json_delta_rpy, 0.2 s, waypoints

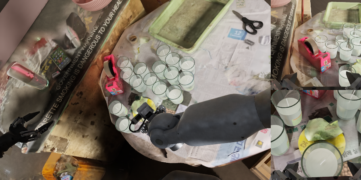R 377 110 67, 37 46 -81, 77 -63 0, 90. L 297 446 311, 75 -30 -59, -39 -92 -2, 90. Camera 160 -177 851, 37 40 -84, 13 -91 -38

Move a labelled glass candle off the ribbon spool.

{"right": {"position": {"x": -0.1, "y": 1.3, "z": 0.0}, "rotation": {"roll": 0.2, "pitch": -0.2, "yaw": 0.2}, "grip": 0.29}}
